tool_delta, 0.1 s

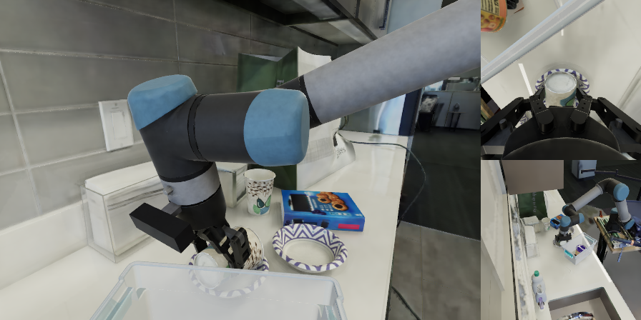R -37 294 359, 18 96 23, -81 0 59, 68. Camera 365, 0 31 95, 100 0 0

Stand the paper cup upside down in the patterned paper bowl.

R494502484500508503499
